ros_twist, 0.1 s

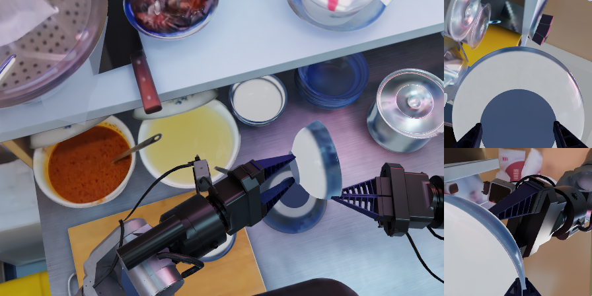R 282 -208 324, 32 95 -3, -94 32 8, 3. L 348 -148 320, 36 -92 -16, 40 0 92, 56. Camera 124 31 1084, 36 -10 -93, -26 -96 0

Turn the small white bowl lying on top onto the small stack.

right_twist: {linear: {x: -0.001, y: -0.007, z: 0.004}, angular: {x: 0.00, y: 0.00, z: 0.00}}
right_gripper: {position: 0.000}
left_twist: {linear: {x: 0.001, y: 0.005, z: 0.005}, angular: {x: 0.00, y: 0.00, z: 0.00}}
left_gripper: {position: 0.072}
